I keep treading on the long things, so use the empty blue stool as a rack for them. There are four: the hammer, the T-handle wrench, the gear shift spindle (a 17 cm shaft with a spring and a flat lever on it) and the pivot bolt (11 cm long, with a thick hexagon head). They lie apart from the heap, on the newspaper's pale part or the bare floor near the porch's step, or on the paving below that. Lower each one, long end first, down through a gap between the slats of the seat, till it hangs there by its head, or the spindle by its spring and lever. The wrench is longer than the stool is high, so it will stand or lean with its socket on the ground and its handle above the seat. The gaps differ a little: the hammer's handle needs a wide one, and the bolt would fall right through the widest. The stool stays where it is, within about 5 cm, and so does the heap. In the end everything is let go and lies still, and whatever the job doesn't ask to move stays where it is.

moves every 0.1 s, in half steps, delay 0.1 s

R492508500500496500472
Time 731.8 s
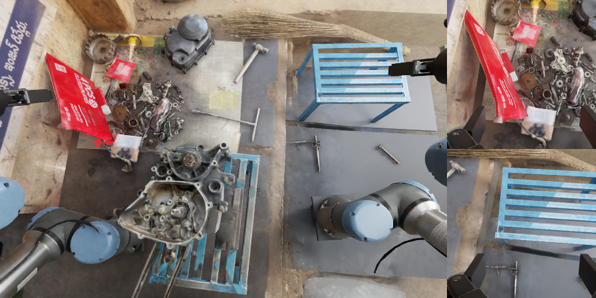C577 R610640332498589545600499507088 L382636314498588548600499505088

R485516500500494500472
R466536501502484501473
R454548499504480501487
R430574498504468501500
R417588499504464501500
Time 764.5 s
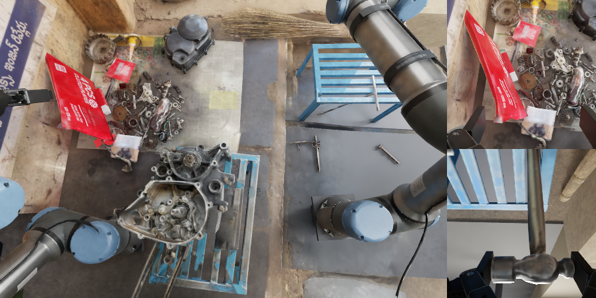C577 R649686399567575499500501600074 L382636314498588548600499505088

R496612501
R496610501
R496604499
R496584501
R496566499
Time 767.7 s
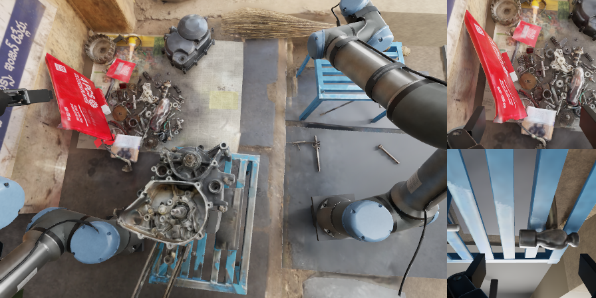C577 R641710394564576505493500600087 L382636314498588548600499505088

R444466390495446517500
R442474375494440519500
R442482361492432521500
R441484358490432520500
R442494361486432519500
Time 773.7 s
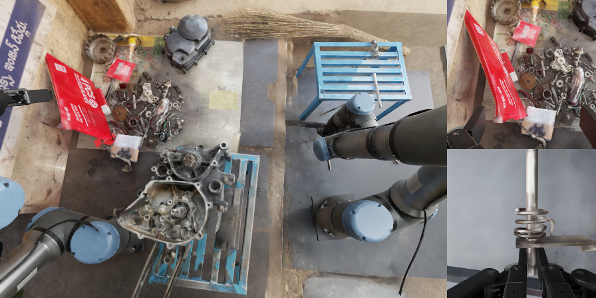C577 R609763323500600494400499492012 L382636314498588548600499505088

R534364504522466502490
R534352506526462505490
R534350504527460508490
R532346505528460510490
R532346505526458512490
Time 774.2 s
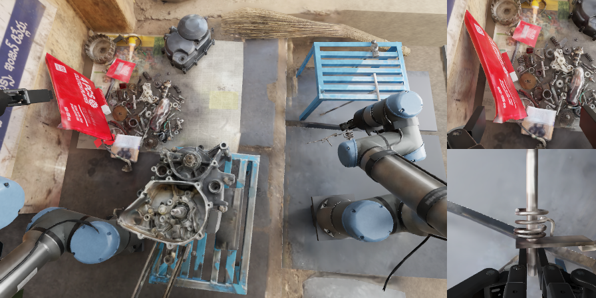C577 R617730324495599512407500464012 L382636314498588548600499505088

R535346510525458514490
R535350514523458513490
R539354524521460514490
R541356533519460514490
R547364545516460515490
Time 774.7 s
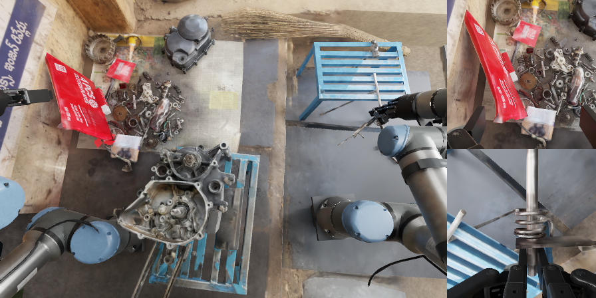C577 R625695327478594526423500436012 L382636314498588548600499505088

R551370554515458515490
R556394572515460519490
R557412585518460524490
R560444601520460533490
R561460607520460537490
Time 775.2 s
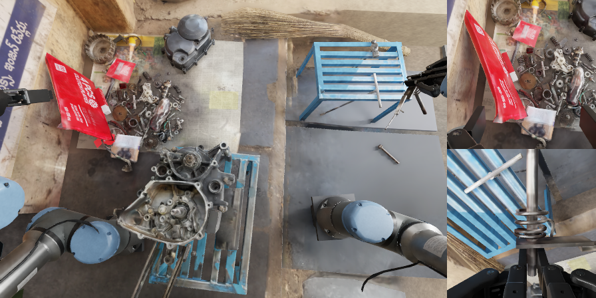C577 R637670342455585527448500415012 L382636314498588548600499505088

R563492620520462545490
R563508628520462552490
R566526633517462557490
R564530633515462556490
R557536619510466551490
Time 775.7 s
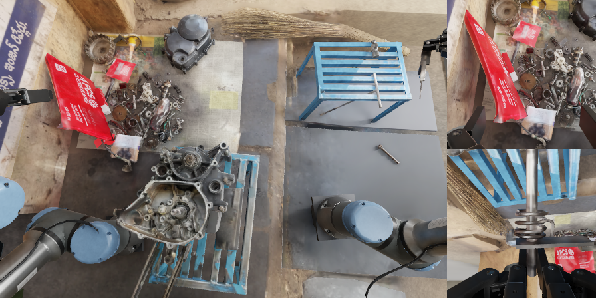C577 R651668371419556518477499403012 L382636314498588548600499505088

R552538607508470546490
R541536581504478537490
R534534564502484530490
R519528537501490517490
R512526522501494511490
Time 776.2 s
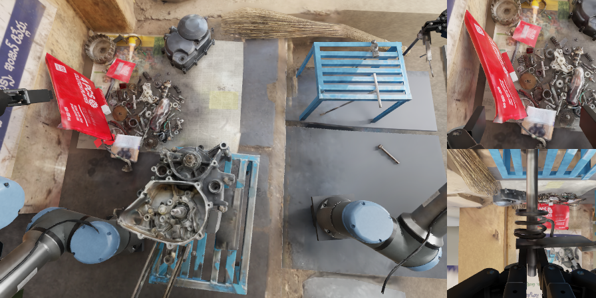C577 R661675391404527503497500400012 L382636314498588548600499505088

R502516507
R501510502
hold
hold
hold
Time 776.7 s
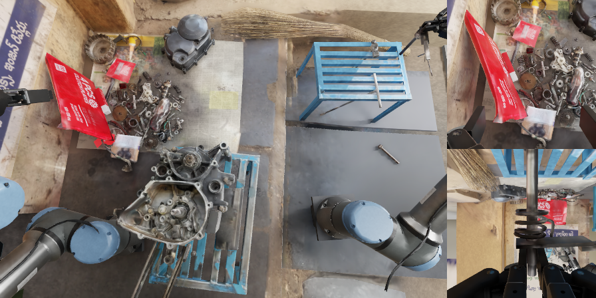C577 R661678393403524501499500400012 L382636314498588548600499505088

R500504500
R500506500
R500516500
R500522500
R500534500
R499540502
R499558502499500502490
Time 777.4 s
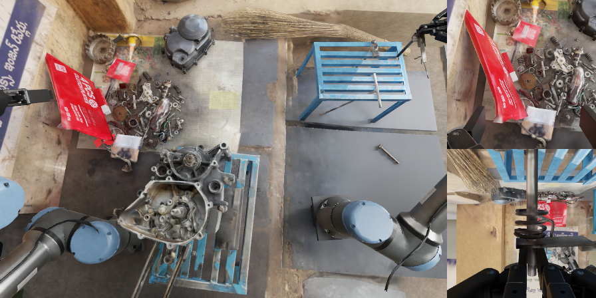C577 R661682393403524501499500400012 L382636314498588548600499505088

R499570502501500504490
R500586500500500508490
R500594500500500508490
R501586498498500508490
R501572498
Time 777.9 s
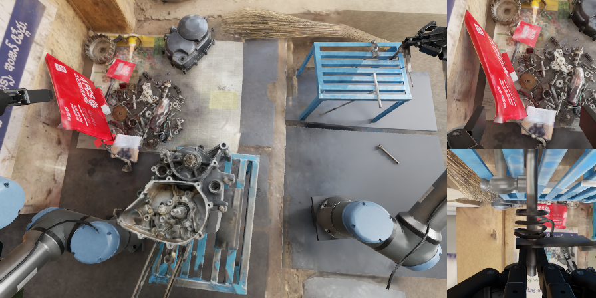C577 R661699393402520501499500400012 L382636314498588548600499505088

R500548500
R500536500501500502490
R500520500
R501514498
R500506500
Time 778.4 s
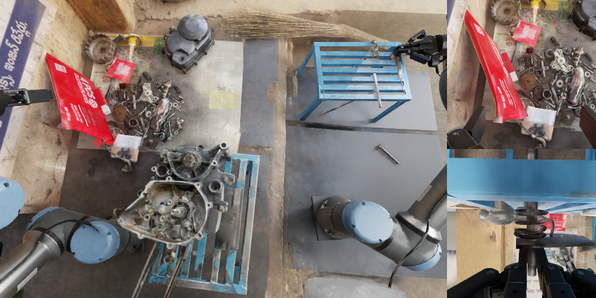C577 R661708393402518501500501400012 L382636314498588548600499505088

R500506500
R500504500
hold
hold
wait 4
R502500501500500500540
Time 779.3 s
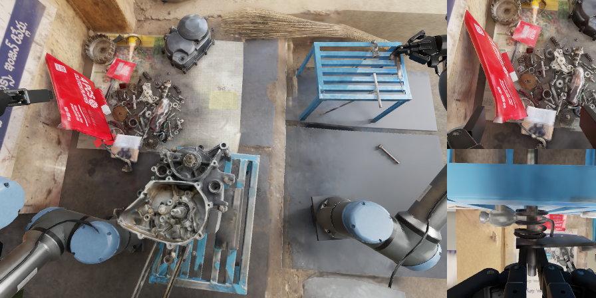C577 R661709393402518501499501400012 L382636314498588548600499505088

R502500501500500500540
R502498501500500500540
R501498498500500500539
R501498498500500500527
R500498500500500500516
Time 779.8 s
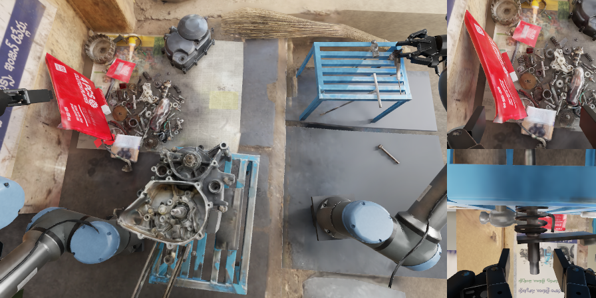C577 R661709393402517501499500400050 L382636314498588548600499505088

hold
hold
hold
hold
R504494499
R511490499
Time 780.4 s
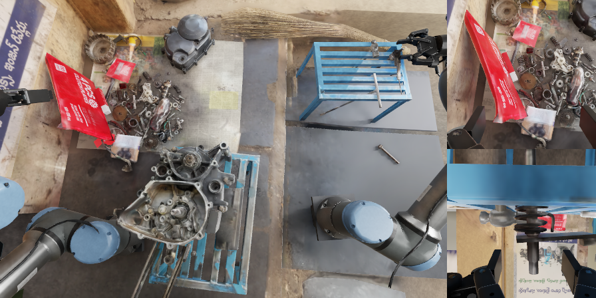C577 R661709393402517501499500400060 L382636314498588548600499505088

R524480496
R533478495499502498500
R544476477498508491500
R551476461499514483500
R557474431498524472500
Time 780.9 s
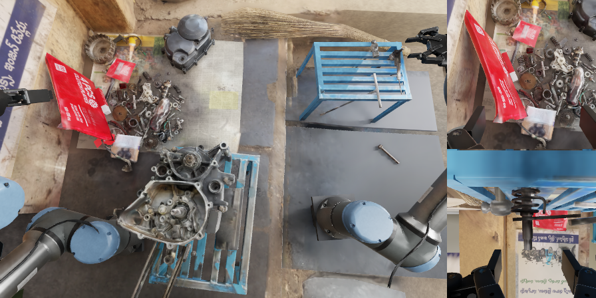C577 R668704391402521503497500400060 L382636314498588548600499505088

R558478415496530463500
R556492387491538454500
R554500372488544447500
R546518361481546444500
R543526365479546444500
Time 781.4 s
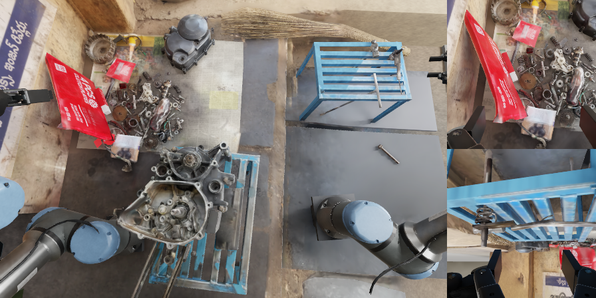C577 R680702367419553526469500405060 L382636314498588548600499505088

R529550377472540444500
R521564385472536446500
R503590403467528449500
R492606412466524451500
R479628429464518450500
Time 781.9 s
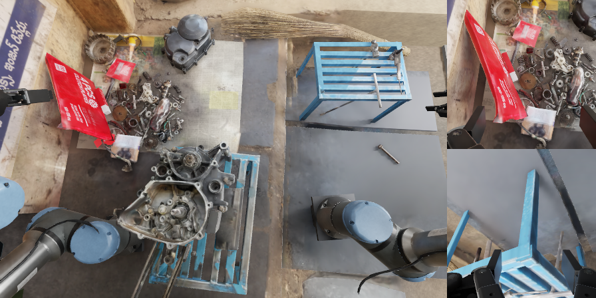C577 R686717340459587528443500418060 L382636314498588548600499505088

R473638436464514452500
R467644441463512454500
R468646439461512455500
R469638443464512458500
R471628448465510461500
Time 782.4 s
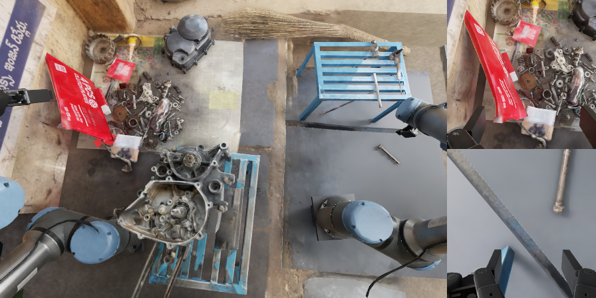C577 R679748325497600502434500425060 L382636314498588548600499505088

R477602456472508469500
R480586463474508474500
R486556475484506483500
R490540483489504488500
R496518493495502496500
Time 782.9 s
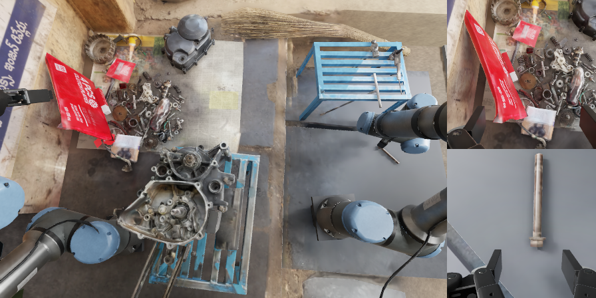C577 R675768317519597482430500429060 L382636314498588548600499505088

R497510497
hold
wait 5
R499504498
R499508498
R499516496500502500500
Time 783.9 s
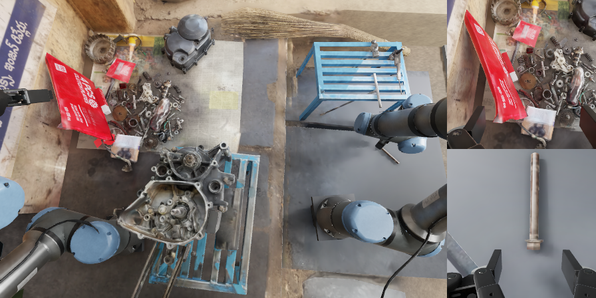C577 R674770316519596481429500429060 L382636314498588548600499505088

R500522494500504500500
R503528490
R505530489
R505524491
R504518493
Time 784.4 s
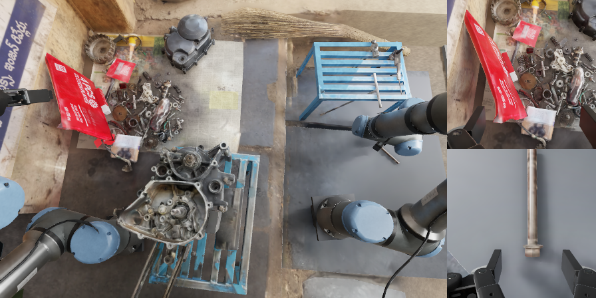C577 R675776315519596480428500431060 L382636314498588548600499505088

R503508497
R503506497
hold
hold
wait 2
R502500499500500500460
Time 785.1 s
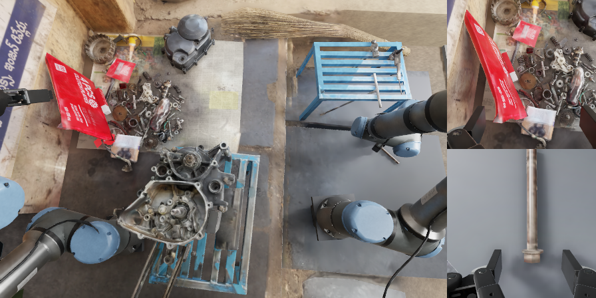C577 R675778314519596480428500431060 L382636314498588548600499505088

R503502497500500500460
R503502497500500500460
R501500498500500500460
R501500498500500500469
R501500498500500500480
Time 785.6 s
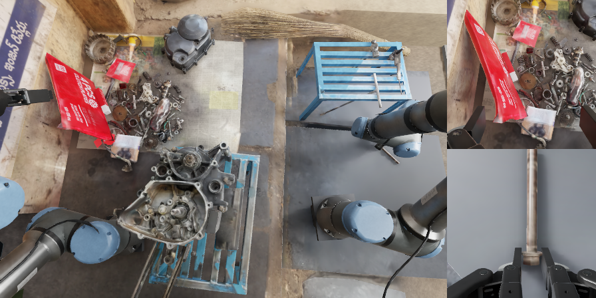C577 R676778314519596480428500431021 L382636314498588548600499505088

R500500500500500500480
R500500500500500500480
R500494500
R500488500
R498472501500502500490
R497460503502504501490
R493432508505512504490
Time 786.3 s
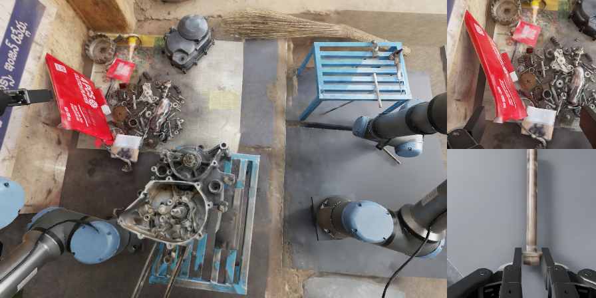C577 R675775314519596480428500431021 L382636314498588548600499505088

R492414514507520506490
R488384521510532507490
R484372527514538508490
R480354534520546510490
R477348537522552511490
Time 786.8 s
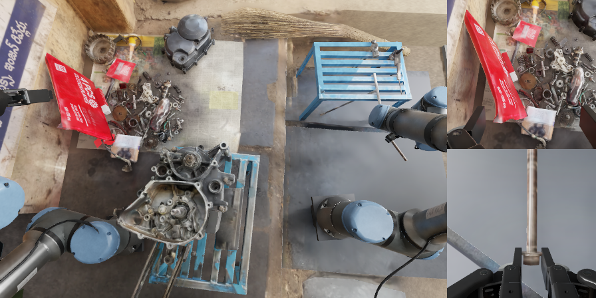C577 R673752317510598484415500447021 L382636314498588548600499505088

R476340541523558509490
R474340540523558507490
R476338541526558505490
R474338540526558503490
R476338541527558501490
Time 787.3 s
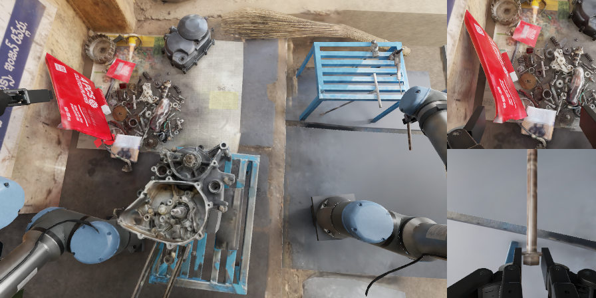C577 R667716326500600500401500490020 L382636314498588548600499505088

R474340540525558499490
R471348544526558495490
R468354547527558493490
R458382552531558488490
R448404558534558485490
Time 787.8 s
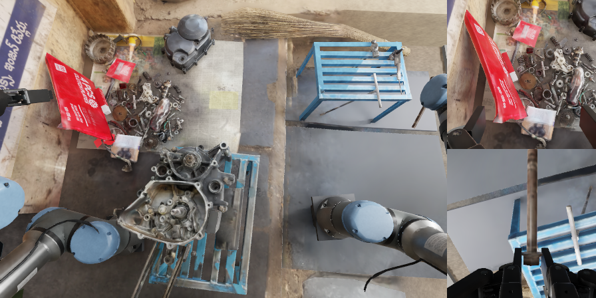C577 R660681336508598520407500536020 L382636314498588548600499505088

R430444569538558478490
R420466577539560474490
R407498585539560467490
R399514590538560463490
R395528590534558456490
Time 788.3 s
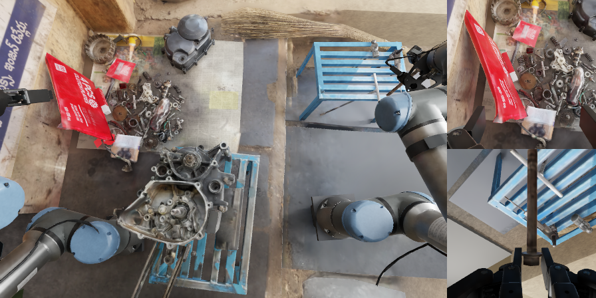C577 R643671352541584536434500575020 L382636314498588548600499505088

R393530590530560453490
R395528588525558451490
R431518557515538469490
R429520559512538466490
R432526555510538465490
